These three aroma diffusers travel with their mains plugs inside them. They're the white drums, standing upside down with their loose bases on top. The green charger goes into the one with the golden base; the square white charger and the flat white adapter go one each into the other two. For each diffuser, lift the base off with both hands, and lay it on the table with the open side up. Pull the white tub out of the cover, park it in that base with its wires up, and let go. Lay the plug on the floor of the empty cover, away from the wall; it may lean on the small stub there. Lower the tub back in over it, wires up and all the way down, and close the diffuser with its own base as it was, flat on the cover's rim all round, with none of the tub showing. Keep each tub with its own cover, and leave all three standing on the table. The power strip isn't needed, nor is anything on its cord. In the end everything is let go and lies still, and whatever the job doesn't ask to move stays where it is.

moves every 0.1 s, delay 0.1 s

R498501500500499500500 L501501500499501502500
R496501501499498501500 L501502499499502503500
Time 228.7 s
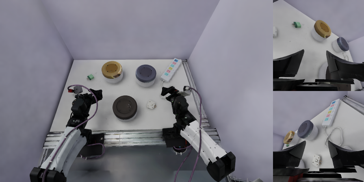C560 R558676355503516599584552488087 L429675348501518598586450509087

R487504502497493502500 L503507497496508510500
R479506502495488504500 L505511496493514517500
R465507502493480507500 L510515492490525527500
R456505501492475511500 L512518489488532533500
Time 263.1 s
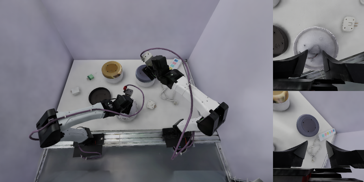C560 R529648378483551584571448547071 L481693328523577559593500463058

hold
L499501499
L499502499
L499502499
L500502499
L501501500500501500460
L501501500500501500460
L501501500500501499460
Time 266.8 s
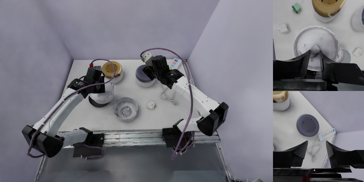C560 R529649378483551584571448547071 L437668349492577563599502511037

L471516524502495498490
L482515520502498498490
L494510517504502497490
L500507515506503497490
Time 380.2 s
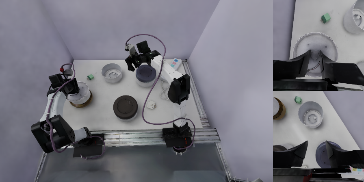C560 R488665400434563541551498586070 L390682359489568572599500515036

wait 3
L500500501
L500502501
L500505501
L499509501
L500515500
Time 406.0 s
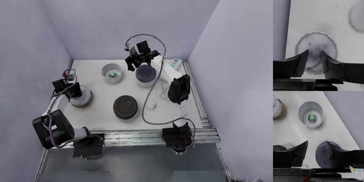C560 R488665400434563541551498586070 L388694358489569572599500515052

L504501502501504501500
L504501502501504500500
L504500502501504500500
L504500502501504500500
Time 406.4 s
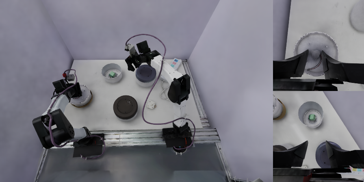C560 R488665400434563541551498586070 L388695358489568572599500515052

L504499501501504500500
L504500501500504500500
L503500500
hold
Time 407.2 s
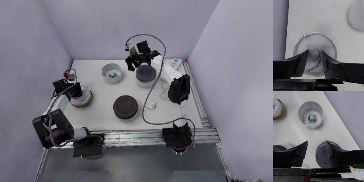C560 R488665400434563541551498586070 L389695359492567573599500511052

L500501499
L500502499
L500503499
L500504499
L500503499
L500502499
L500502499500499500460
L500502499500499500460
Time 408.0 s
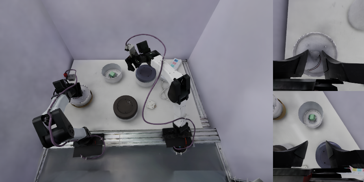C560 R488665400434563541551498586070 L389695359492568573599500511047

L500502499500499500460
L500502499500499500465
L500502499500499500464
L500502499500499500465
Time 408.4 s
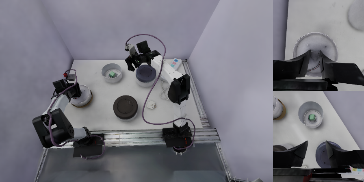C560 R488665400434563541551498586070 L389695359492568573599500511036

L500501500
L500499500
L499496500
L499492501
L499484502
L499477502
L498463502
L497449504
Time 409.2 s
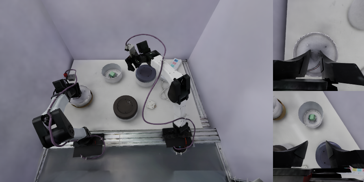C560 R488665400434563541551498586070 L389695358493570571599499511036

L496437508504500502490
L497432509506500503490
L505439513505502502490
L513449517504504501490
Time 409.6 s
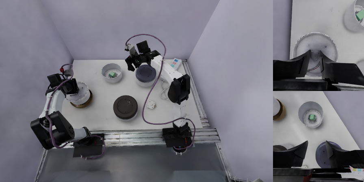C560 R488665400434563541551498586070 L388683359493570571599499511036

L526455529503508501490
L536458541503511500490
L544458552503513500490
L548457557503513499490
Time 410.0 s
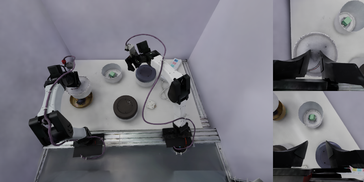C560 R488665400434563541551498586070 L396673368501570572600499500036

L551457558504512500490
L554458558504511500490
L556465556504510500490
L557469556504509500490
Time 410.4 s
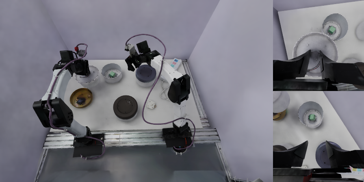C560 R488665400434563541551498586070 L413665387514569571599498483036

L557477555503508500490
L558481554503507501490
L556487549504505501490
L553492544504504501490
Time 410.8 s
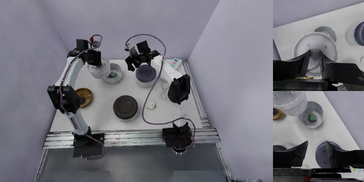C560 R488665400434563541551498586070 L432663406522570568596498470036

L540495532503501501490
L529494525504500500490
L514494515504498500490
L505492509505497500490
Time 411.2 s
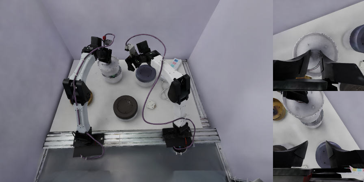C560 R488665400434563541551498586070 L446670416526571565593499465036

L501491507506497500490
L500494507507497499490
L499492508507497499490
L500482510510497499490
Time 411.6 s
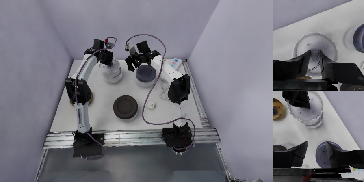C560 R488665400434563541551498586070 L447677415525574563594498465036

L499473509510498499490
L499472507509498499490
L498471506509498499490
L499471506509498499490
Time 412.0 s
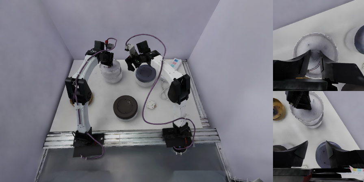C560 R488665400434563541551498586070 L447678416525573564594498466036

L499471506509498499490
L500471506508498500490
L499472506508498500490
L499472505508498499490
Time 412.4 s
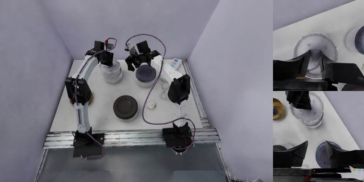C560 R488665400434563541551498586070 L446678416524573564594499466036

L500473505507499499490
L501478504506500499490
L501488504504500499490
L501498503
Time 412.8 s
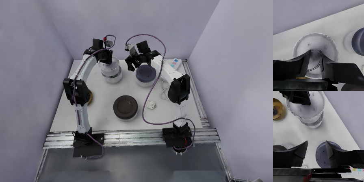C560 R488665400434563541551498586070 L446671417523568569595501467036

L501504501
L501505500
L501505500
L501505500
L501505500
L501505500
L501505500
L501505500
L501505500
L501505500
L501505500
L501505500
L501505500
L501506500
L500508499
L500512499
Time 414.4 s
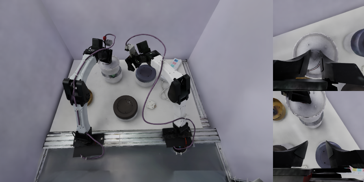C560 R488665400434563541551498586070 L446670418524567570595501468036

L500516499
L500517498
L500515499
L500514500
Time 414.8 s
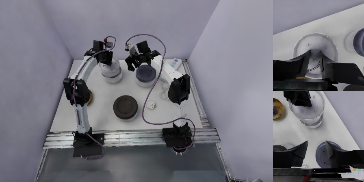C560 R488665400434563541551498586070 L446675417523569569595500468036

L500512500
L500512501
L500513501
L500515501
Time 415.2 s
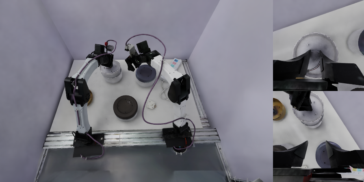C560 R488665400434563541551498586070 L446682417523569568595500468036

L500516501
L499516501
L499517501
L499514501
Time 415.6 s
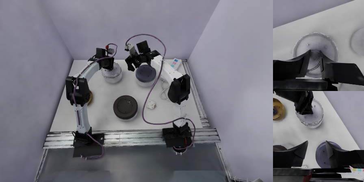C560 R488665400434563541551498586070 L446689417524569568595500468036

L499512501
L498513498
L498514494
L497513493496500501500
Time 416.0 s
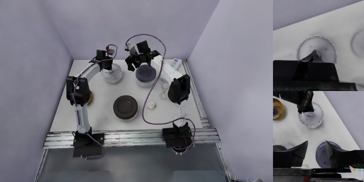C560 R488665400434563541551498586070 L447691419524565572595501468000

L500500500500500500500
L500500500
hold
L499503497
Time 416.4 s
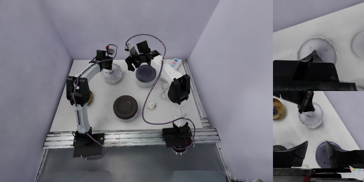C560 R488665400434563541551498586070 L447690420524563574595501468000

L499503496
L499504496
L499504496
L499504496
L499504496
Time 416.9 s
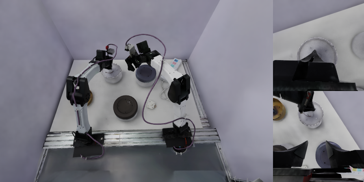C560 R488665400434563541551498586070 L447689421524563574595501468000

L499505496
L499505496
L500504497
L500503499
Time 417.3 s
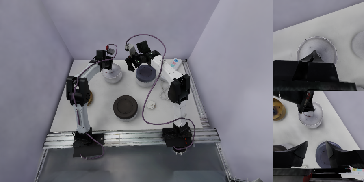C560 R488665400434563541551498586070 L447690420524564573595501468000

L500502500
hold
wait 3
L499496498501500500540
L498491496501500500540
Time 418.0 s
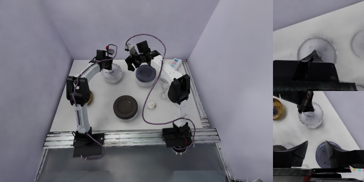C560 R488665400434563541551498586070 L447690420524565572595501468003

L498487494501500500538
L497482492500500500507
L497482492
L497481494
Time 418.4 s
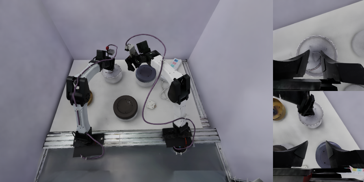C560 R488665400434563541551498586070 L447691419524566571595501468044

L498478497503500499500
L498477498504500499500
L498477499505500499500
L498477499505500499500
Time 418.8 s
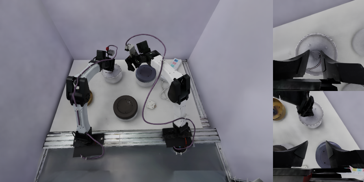C560 R488665400434563541551498586070 L446691418524567570595500468044

L499480499504500499500
L499490499
L500502499
L500510499
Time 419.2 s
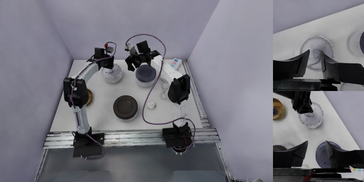C560 R488665400434563541551498586070 L446683418524563574595501468044

L501511499
L501511499
L500510499
L500509500
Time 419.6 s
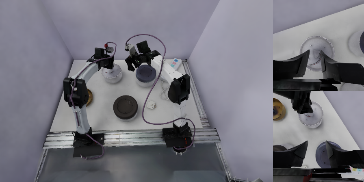C560 R488665400434563541551498586070 L446683417524563574595501468044

L500508500
L501507501
L500507501
L500506501
L500504501
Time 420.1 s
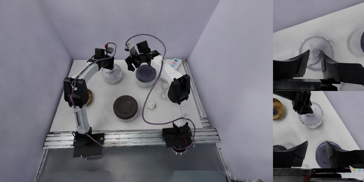C560 R488665400434563541551498586070 L447685417525564573595501467044

hold
L500498501
L500498501
L500498501
L500498501
L500498501
L499493500
L499488500
L490475494502499500500
L482462488503498500500
L462454475503495500500
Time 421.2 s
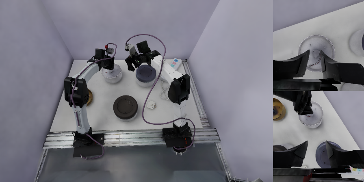C560 R488665400434563541551498586070 L446686417525565572595500467044

L443447462504492500500
L426457449502488500500
L419471443500487501500
L420493439496486502495
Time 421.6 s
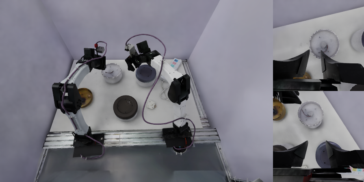C560 R488665400434563541551498586070 L430675407518563576597500477044

L423510438493486502495
L427520436491485502495
L429522435491485502500
L431522433492483501500
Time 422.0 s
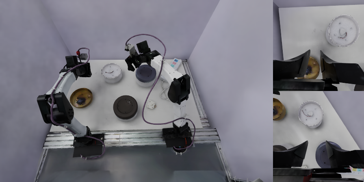C560 R488665400434563541551498586070 L404679388503568573600499496039

L433521432493483501500
L437522431493481501500
L440522432494481501500
L450519441495483501495
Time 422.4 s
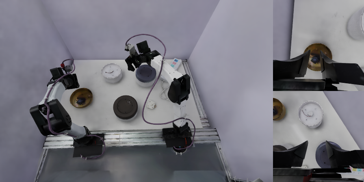C560 R488665400434563541551498586070 L383688366488575566598498519039

L458515449497485502495
L472506467499491502500
L483501480501495503500
L491495492502499503500
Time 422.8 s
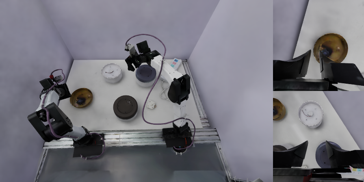C560 R488665400434563541551498586070 L370695350479578558593498537034

L497494497502501503500
L499493498501502503500
L499493498501502503500
L499493498501502503500
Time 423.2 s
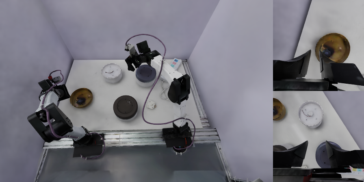C560 R488665400434563541551498586070 L369695349477578558593499538034

L499494498501501502500
L499494498
L500498498
L500501498
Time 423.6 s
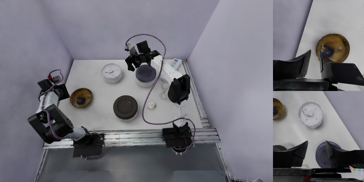C560 R488665400434563541551498586070 L369693349476577560593500537034

L501502498
L501502499
L501501499
L501502499
L501502499
hold
L501502499
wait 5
L501504499
L500506499
L500513499
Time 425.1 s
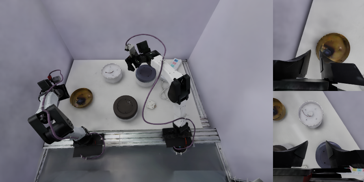C560 R488665400434563541551498586070 L369694349476577559593500537034

L499518500
L497521502
L495520505503500502500
L493517508504500503500
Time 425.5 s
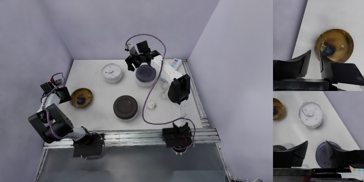C560 R488665400434563541551498586070 L371700346478579557593499537034

L493514509504501504500
L492511511504501504500
L492509510504501504500
L493505510504501503500
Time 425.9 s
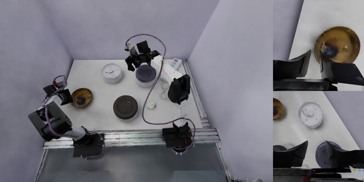C560 R488665400434563541551498586070 L371706346478579557593499537034

L494503509504501503500
L494499508503501503500
L494499507503500503500
L495499506502500503500
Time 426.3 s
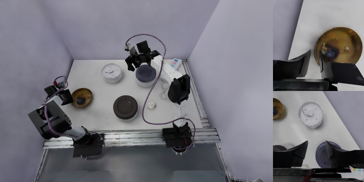C560 R488665400434563541551498586070 L370708347478579558593499537034

L495499506502500503500
L495499506502500502500
L495499506502500502500
L496499505
